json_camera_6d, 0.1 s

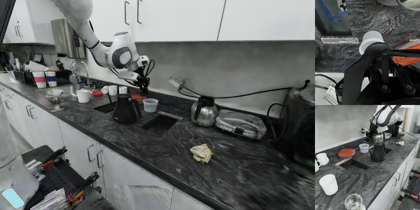R -91 -110 809, 22 65 73, -85 -23 47, 37. Camera 362, 7 -94 -34
{"arm": {"position": [-0.091, -0.110, 0.809], "rotation": [-0.468, 0.725, -0.505, -0.855, -0.227, 0.467], "gripper": 0.037}}

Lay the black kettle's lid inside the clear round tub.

{"arm": {"position": [-0.072, -0.105, 0.841], "rotation": [-0.456, 0.736, -0.500, -0.862, -0.226, 0.453], "gripper": 0.025}}
